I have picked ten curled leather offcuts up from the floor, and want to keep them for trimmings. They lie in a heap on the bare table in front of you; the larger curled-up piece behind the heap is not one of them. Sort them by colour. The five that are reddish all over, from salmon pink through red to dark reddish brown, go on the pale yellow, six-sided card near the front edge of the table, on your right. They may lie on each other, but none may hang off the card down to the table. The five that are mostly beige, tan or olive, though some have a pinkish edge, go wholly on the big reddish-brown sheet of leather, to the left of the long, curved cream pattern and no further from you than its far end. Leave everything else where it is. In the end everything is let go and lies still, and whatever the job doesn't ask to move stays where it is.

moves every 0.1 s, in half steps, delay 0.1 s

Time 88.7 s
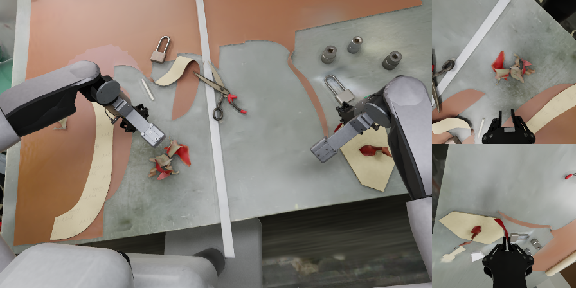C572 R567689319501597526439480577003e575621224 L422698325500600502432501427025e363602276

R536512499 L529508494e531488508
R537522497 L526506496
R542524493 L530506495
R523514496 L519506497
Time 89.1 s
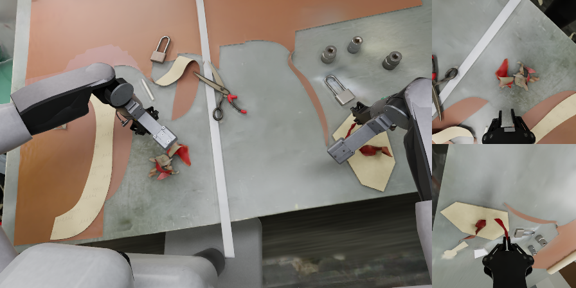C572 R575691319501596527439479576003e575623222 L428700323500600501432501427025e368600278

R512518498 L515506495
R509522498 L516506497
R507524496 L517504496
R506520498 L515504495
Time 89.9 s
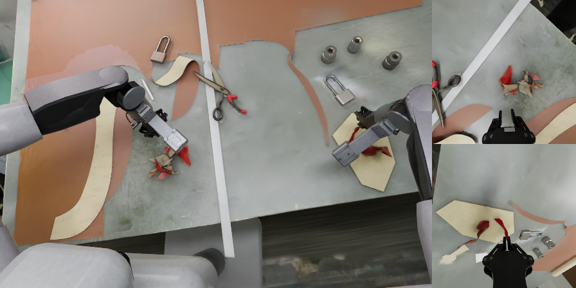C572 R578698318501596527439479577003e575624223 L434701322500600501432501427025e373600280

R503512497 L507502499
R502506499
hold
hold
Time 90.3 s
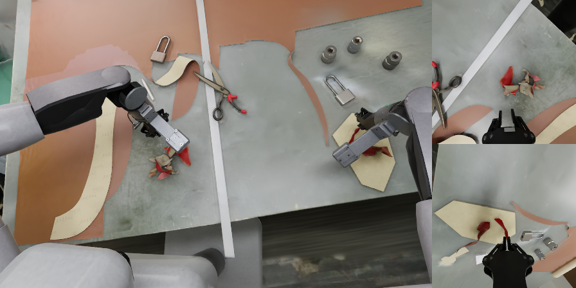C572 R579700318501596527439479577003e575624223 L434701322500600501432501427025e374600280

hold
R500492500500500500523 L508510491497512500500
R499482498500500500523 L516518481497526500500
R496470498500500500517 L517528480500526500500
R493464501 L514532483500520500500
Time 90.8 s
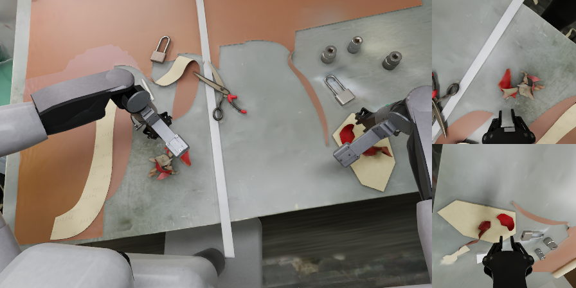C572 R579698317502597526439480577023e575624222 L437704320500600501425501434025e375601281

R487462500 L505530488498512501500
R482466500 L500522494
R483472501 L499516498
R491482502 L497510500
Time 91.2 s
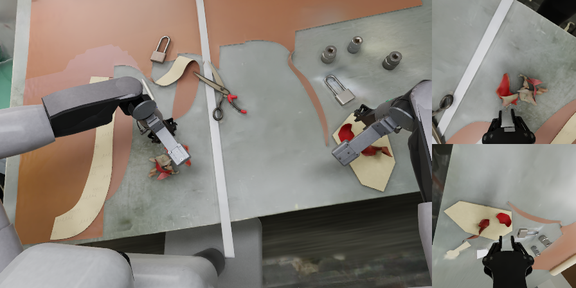C572 R576692317501597526439480577024e575624222 L438708318500600500420500440025e377603282

R491488502 L497508500
R487488500 L497506500
R486488502 L497506500
R488488502 L498506501
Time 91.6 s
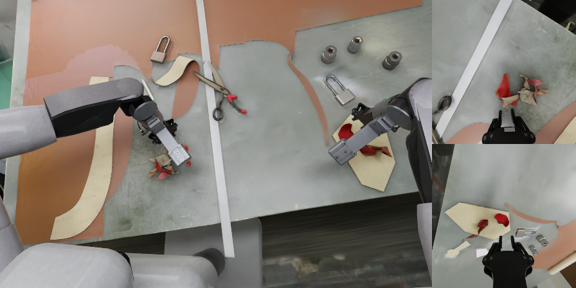C572 R574690317501597526439480577024e575624222 L438709318500600500420500440025e377603282

R488488502 L498506501
R488488502 L498506501
R488490502 L497504500e493510501
R494492502 Le493510501
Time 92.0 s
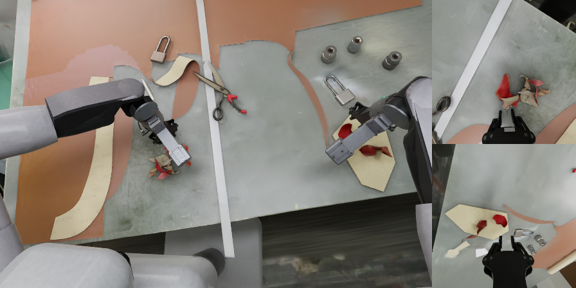C572 R572688317501597526439480577024e575624222 L438710318500600500420500440025e377604282

R497494503
R498496501
R498496501
R500496500
R501496502
hold
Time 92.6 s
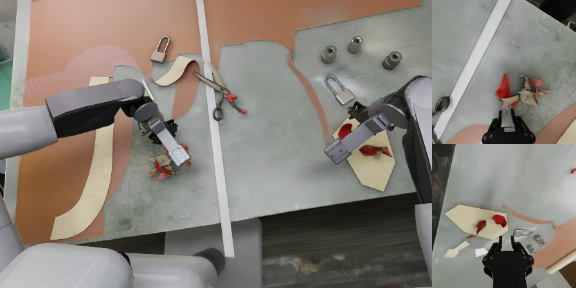C572 R571688317501596526439480577024e575623222 L438711318500600500420500440025e376605283

hold
hold
L500504500500500500476
L500508500500500500476
L500506500500500500486
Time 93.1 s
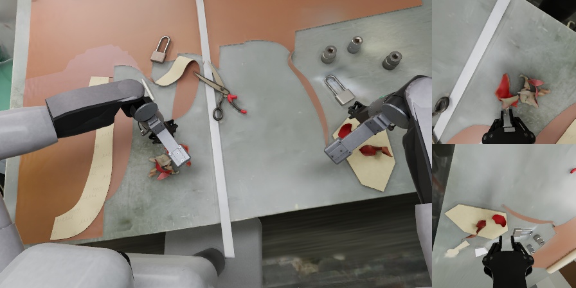C572 R572687318501596526439480577024e575623222 L438711318500600500420500440010e376605283

hold
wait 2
L501496502
L501488502
L501482502
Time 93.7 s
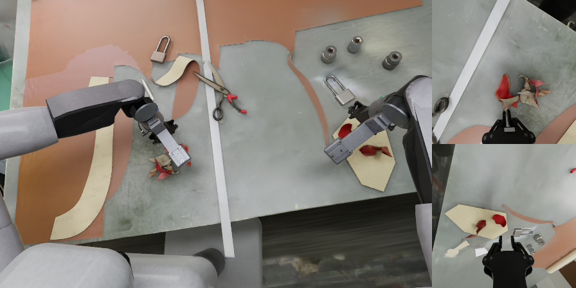C572 R572687318501596526439480577024e575623222 L438711318500600500420500440004e376605283

L501478502
L501466502
L500458500
L481442493502488499497
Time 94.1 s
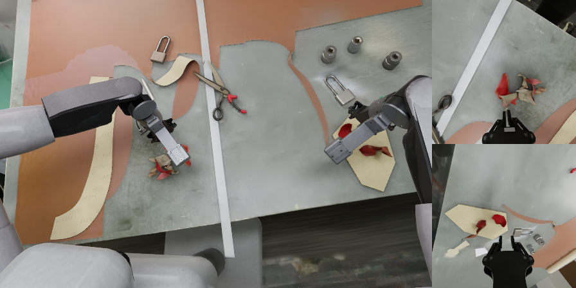C572 R572687318501596526439480577024e575623222 L438707318499600500420500440004e375603281

L459432483502476499497
L434430475502470499497
L422432470502468499497e428452437
L413436466500466500497e426458429
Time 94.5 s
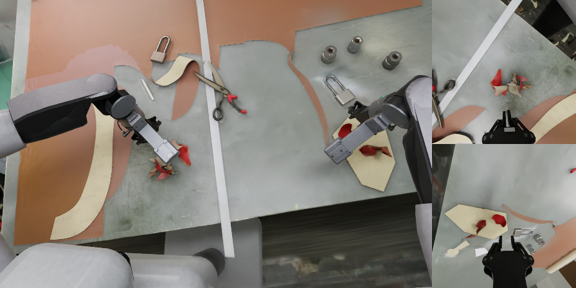C572 R572687318501596526439480577024e575623222 L428695313500600500431500427004e365597274

L415434468503466500497
L449458480502480499497
L485482495502494499497
hold
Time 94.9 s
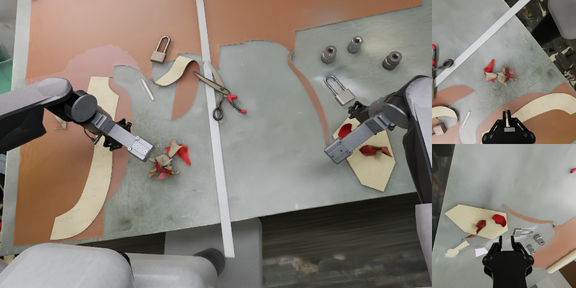C572 R572687318501596526439480577024e575623222 L415686309500600501445500416004e354592263

hold
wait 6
R471502496499490498494 L485502505
R442504494497480497494 L471504512503500500497
R425506493496474498500 L460506518
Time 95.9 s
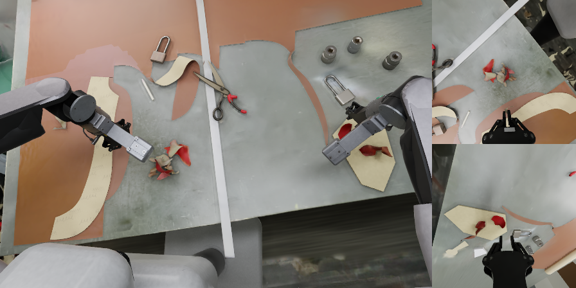C572 R568688317501597526436480574021e575623222 L414686309500600501445500416004e353592263

R427506491496474498500 L460506518504498499497
R428508490496474495500 L460506518507498499497
R427508491496474495500 L462506517507500499497
R426508490496474498500 L462506514e469524485
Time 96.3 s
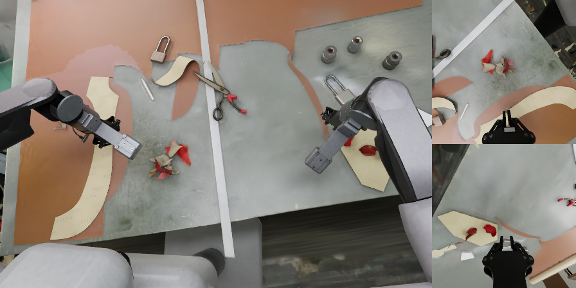C572 R554688316498597524424483563019e574622224 L406687312500600504446504416004e348593259

R426508490496476498500 L460506515504500499497e467528486
R427510491496476495500 L463508515
R427510491496474495500 L462508514504498499497
R426508490496474498500 L458508515
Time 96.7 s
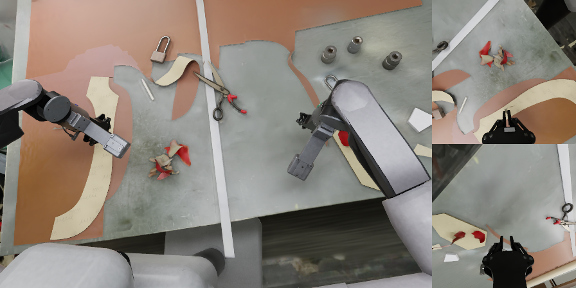C572 R540689315497598521414487549019e573618229 L399688315500600507445506417004e343597256

R426508490496474498500 L459506514504500499497
R427508491496474495500 L459506517e469532482
R427508488496474495500 L460506515504498499497e469538482
R426508490496474498500 L462508514506498498497
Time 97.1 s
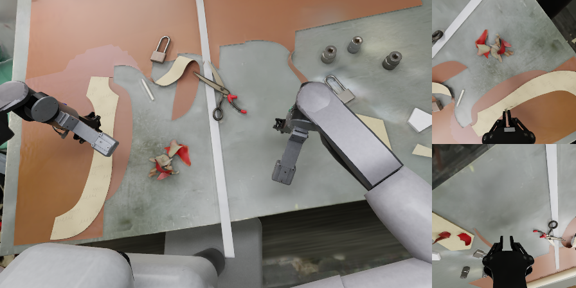C572 R526690313496598518406490534019e570615236 L390690318500599510445508417004e339601253

R426508490496474498500 L461508512
R428508490496474495500 L459508511504500499497
R427508488496474495500 L458506512
R426508490495474497500e462466548 L458506512504498499497
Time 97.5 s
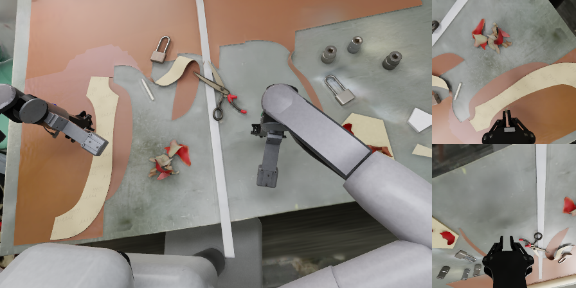C572 R511691312495599515402492517019e565610244 L383691320500599513445511417004e334606249

R426508490495474497500e456466548 L456506514506498500497e476534478
R431508490496476495500 L458506512e476538478
R431508490497476497500 L461508507503498497497
R428508490497474497500 L460508508504498499497
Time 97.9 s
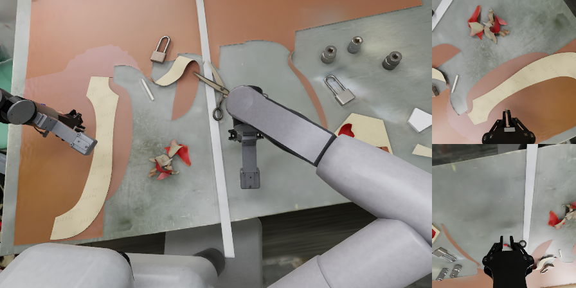C572 R497692310494599512400494500019e557605253 L375692322500599516445513417004e331611246

R428508490496474495500 L457508508504500499497
R427508491495474497500 L457508508504500499497
R427508491495474497500 L456506506506498500497
R427508491497476497500 L456506506506498500497
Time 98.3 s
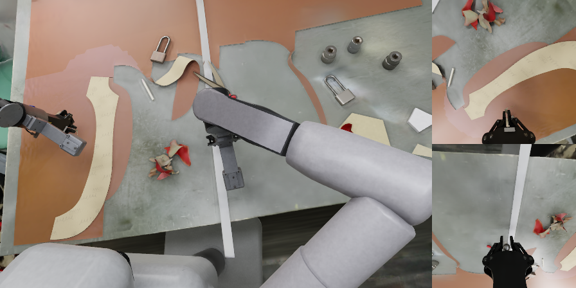C572 R483693309495600508402497482019e548603262 L367694324500598519445516418004e328614241

R426510490497476497500 L457506505506498498497e486530475
R427510488495474497500e435492537 L456506504e486532475
R428508490495474497500e433494536 L456508501504500499497
R430508492497476497500 L456508504
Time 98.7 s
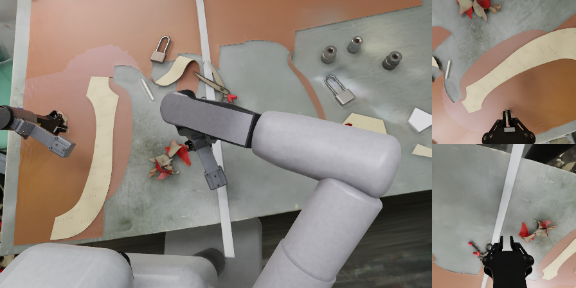C572 R468695307496600505406498466019e536601270 L359694325501597523445519419004e326619237

R427508491496476498500 L457508502504498499497
R426508490495474497500 L454508502
R427506491497476497500 L455510499504498499497
R426506490497476497500 L456512504
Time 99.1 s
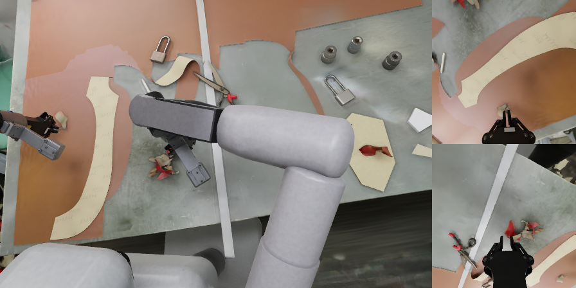C572 R454696306498600502413499450019e523602276 L351696325501597525445522419004e324622233

R427506488496474498500 L459516501
R454504492497484500500 L472510501
R461504494 L477516498
R459502495 L479520500
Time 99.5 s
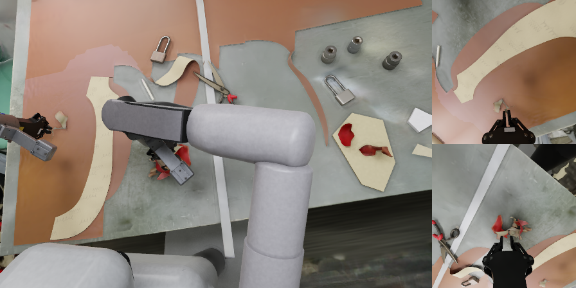C572 R443696304499600500421499439019e512603279 L344697326502596527446523419004e324624231

R455502494 L477522498
R473502496 L485514497
R480502498 L490514498
R479502500 L492516499
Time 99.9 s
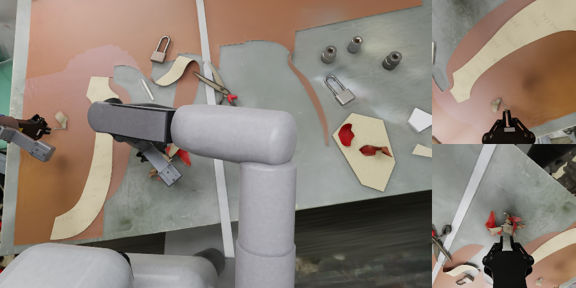C572 R436696303499600500421499439019e506604280 L342700326501596527446523419004e324624231

R477502498 L492516497
R482502497 L492514497
R485502497 L493512498
R486502499 L493512498
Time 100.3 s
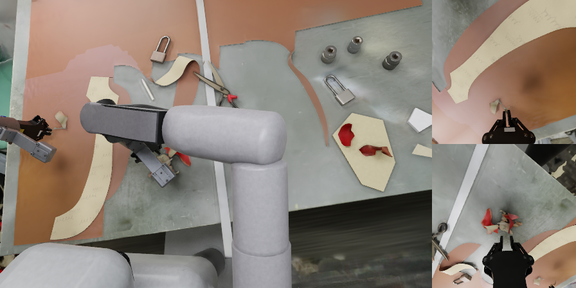C572 R432696303499600500421499439019e502604280 L341702326502596527446523419004e324624231

R486502499 L494510500
R486502499 L496512498
R490502498 L496510498e500510500
R496502498 L496506498e500510500
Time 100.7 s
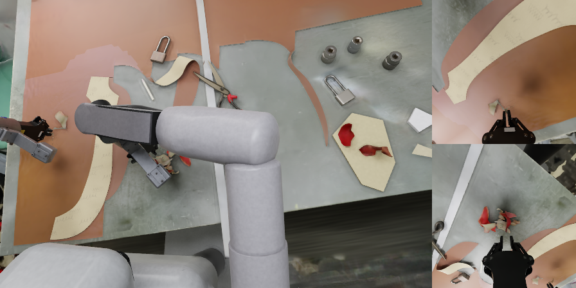C572 R429696303499600500421499439019e500604280 L340704326502596527446523419004e324624231

Re501510504 L496504498
Re501510504 L495504497
L496502498
L496502498
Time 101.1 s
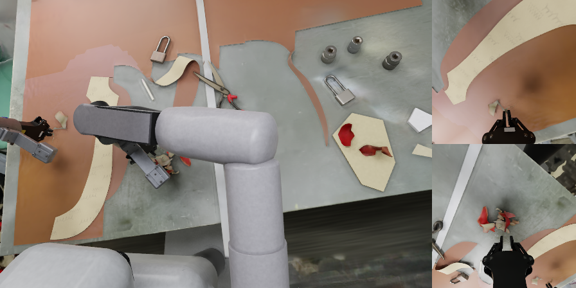C572 R429696302499600500421499439019e500605280 L340704326502596527446523419004e323625231

hold
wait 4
R508510491500514500500 L499492498500500500521
R516520479500528500500 L500484497500500500521
R522532479500524497500 L504472499500500500517
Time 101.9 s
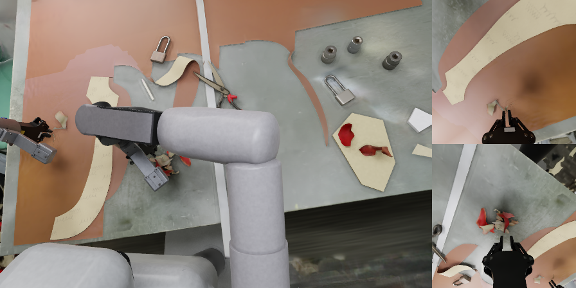C572 R429697301498600500416498445019e501605280 L339704325501597526446522419014e323626231

R518536484500516497500 L510466502
R511534491499508498500 L515462503
R506528495 L518466500
R502520499 L517470501
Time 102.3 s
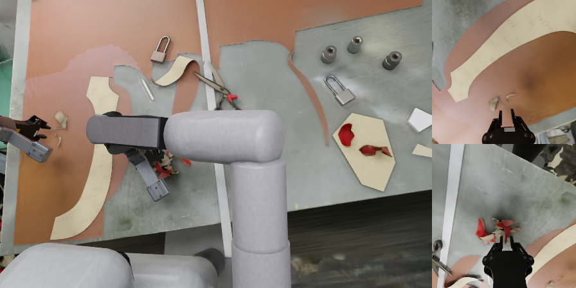C572 R432703299499600500411499454019e502606281 L341698324500597525446521419024e323625230

R500512500 L511482504
R500508500 L513486502
R500508500 L514488501
R500508497 L515486503
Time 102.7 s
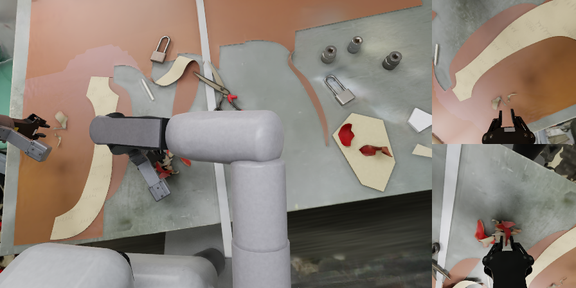C572 R432705299499600500411499454019e502608281 L343695324501597525446522419024e323625230

R500506497 L515486503
R500506497e503512503 L515486503
R499508498e504514505 L515486503
R499506498 L513488502
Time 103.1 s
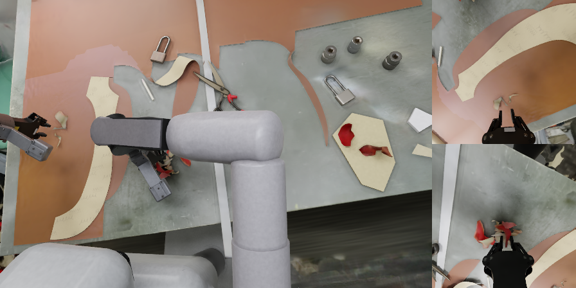C572 R432707299499600500411499454019e502609281 L344693324501597525446522419024e323625230

L510492502
L505494503
L505496503
L505496503
L505496503
L503498503
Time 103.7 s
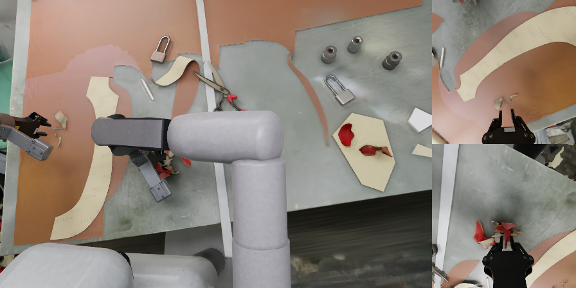C572 R432707299499600500411499454019e503610282 L346693324501597526446522419024e323625230

hold
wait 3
R500502500500500500482
R500506500500500500482
R500506500500500500491
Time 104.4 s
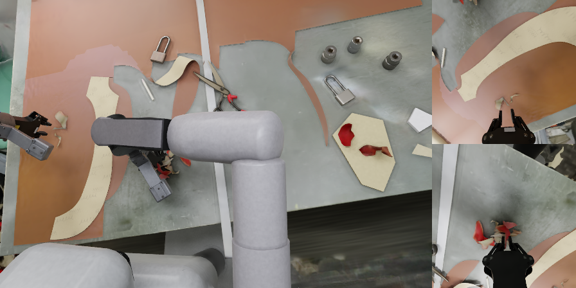C572 R432707299499600500411499454009e503610282 L346692325501597526446522419024e323625230

R503506500502500499495
R503500500502500499495
R503494500502500499495
R504488502
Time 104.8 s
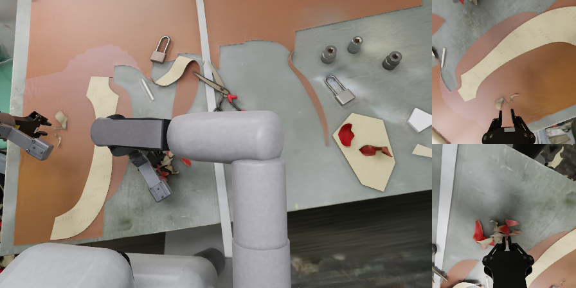C572 R431707299499600500411499454007e503610282 L346692325501597526446522419024e323625230

R503482500
R504474502
R505470503
R520462520500510500500
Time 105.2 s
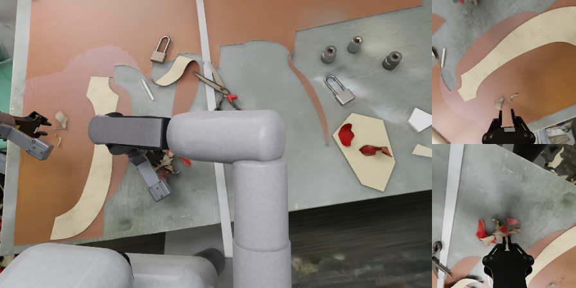C572 R432703299499600500411499454005e504607281 L346692325501597526446522419024e323625230

R534454531500522500496
R549450548500532500496
R554452554502536499496
R558454556503538500496e527454477
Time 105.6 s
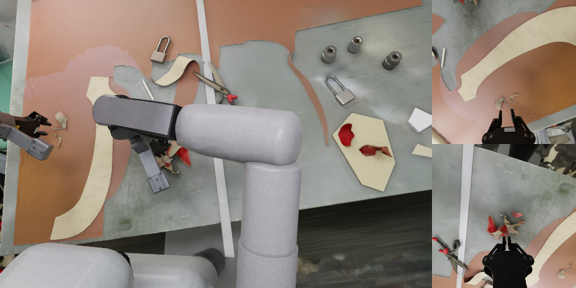C572 R439695305499600499405499469005e509602279 L346692325501597526446522419024e323625230

R557452554503536500496e522450473
R559450557503538497496
R559450557502538499496
R535472535503522500496
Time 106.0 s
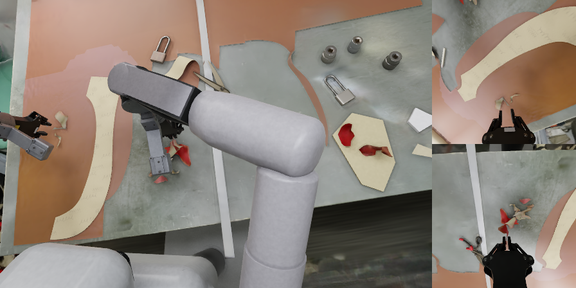C572 R450685315499600500400499494005e513595275 L346692325501597526446522419024e323625230

R513490515503508500496e498482488
Re489486493
hold
hold
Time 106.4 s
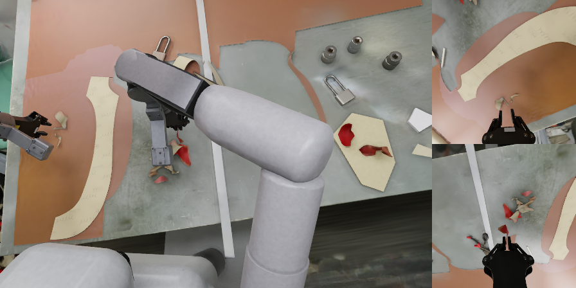C572 R453683318499600501400499502005e515593273 L346692325501597526446522419024e323625230

hold
R528500499500504500496 L515502495500500500512
R558500503501510502496 L529504491497498500512
R575500507504516502496 L538506489496498501509
